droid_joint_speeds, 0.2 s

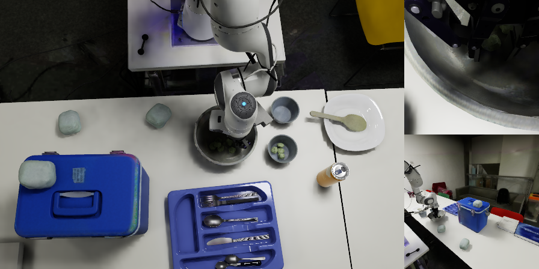R joints 13 23 0 -143 0 166 65, 446 105 19, 0 0 -100, -78 -62 0, 35. Camera 789 0 1248, -28 0 -96, 1 100 -1

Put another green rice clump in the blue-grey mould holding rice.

[-0.05, 0.02, 0.00, 0.04, 0.00, -0.02, -0.06, 0.60]
